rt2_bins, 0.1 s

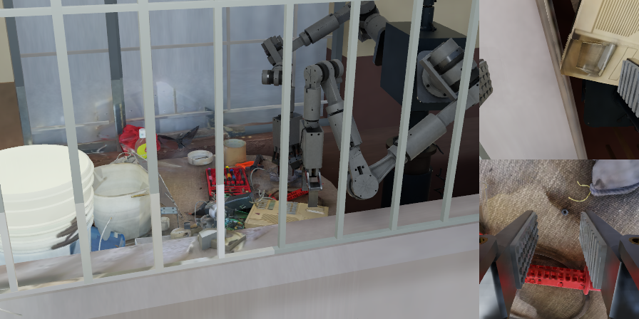R 361 -28 60, 0 0 -100, -85 -53 0, 31. L 376 428 191, -2 -1 -100, -2 -100 1, 81. Camera 666 1770 871, -8 -92 -39, -100 8 0

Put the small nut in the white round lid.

0 127 128 127 128 128 127 157 128 128 128 128 128 128 0
